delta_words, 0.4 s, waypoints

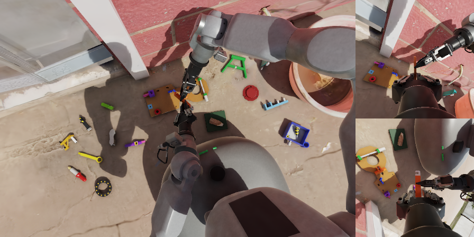R 14 862 137, -33 74 -59, 0 -62 -78, 32. L 27 881 116, 1 62 79, 75 -52 40, 8. Camera 1142, 0 100 5, 100 0 0

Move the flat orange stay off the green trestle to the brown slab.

R right 9 up 23 away 16 tipaway 0 open 1 L down 1 tipaway 0 close 8
